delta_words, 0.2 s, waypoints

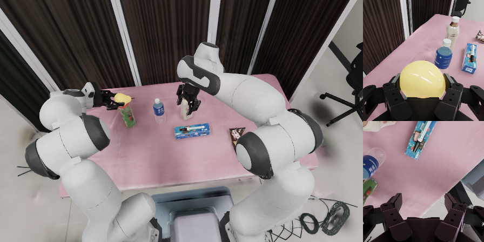R -12 834 638, -33 91 -24, 59 0 -81, 70. L -360 896 749, 73 53 44, 52 -1 -85, 66. Camera 1135, -2 83 56, 100 3 0

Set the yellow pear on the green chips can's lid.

R left 1 down 1 away 2 tipaway 0 open 1 L left 9 down 4 near 1 cw 1 close 39
